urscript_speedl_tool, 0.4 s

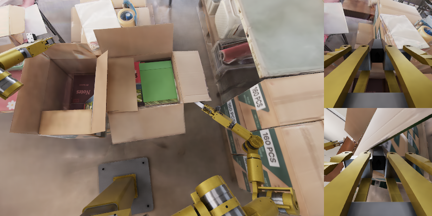R 266 874 279, -74 24 63, 53 79 31, 0. L -481 713 538, 9 60 79, 97 -23 7, 0. Camera 1139, 7 96 26, 100 -8 0

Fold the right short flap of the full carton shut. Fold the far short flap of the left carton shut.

speedl(in_tool([0.021, -0.053, 0.001, 0.00, 0.00, 0.00]), a=5) # right
rq_move(255) # right
speedl(in_tool([-0.032, 0.004, -0.029, 0.00, 0.00, 0.00]), a=5) # left
rq_move(255) # left
